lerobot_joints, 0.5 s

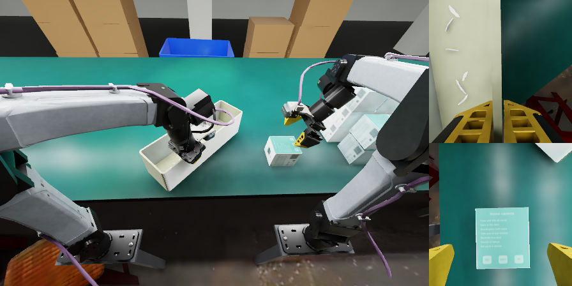R joints -11 98 83 -81 -27 -102, 296 -293 150, 0 46 -89, 100 -1 0, 92. L joints -50 95 75 -59 -3 -7, 223 53 118, 16 -12 -98, -68 -73 -2, 5. Camera -83 -2 546, 65 -4 -76, -3 -100 2
{"right_j1.pos": -11.4, "right_j2.pos": 97.9, "right_j3.pos": 82.9, "right_j4.pos": -80.7, "right_j5.pos": -27.0, "right_j6.pos": -102.2, "right_grip.pos": 99, "left_j1.pos": -50.4, "left_j2.pos": 94.8, "left_j3.pos": 75.3, "left_j4.pos": -59.2, "left_j5.pos": -2.8, "left_j6.pos": -7.2, "left_grip.pos": 5}

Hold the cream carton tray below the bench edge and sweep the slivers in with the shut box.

{"right_j1.pos": -11.3, "right_j2.pos": 98.3, "right_j3.pos": 83.0, "right_j4.pos": -80.5, "right_j5.pos": -27.0, "right_j6.pos": -102.4, "right_grip.pos": 100, "left_j1.pos": -47.7, "left_j2.pos": 99.2, "left_j3.pos": 75.8, "left_j4.pos": -53.1, "left_j5.pos": -1.0, "left_j6.pos": -2.5, "left_grip.pos": 0}
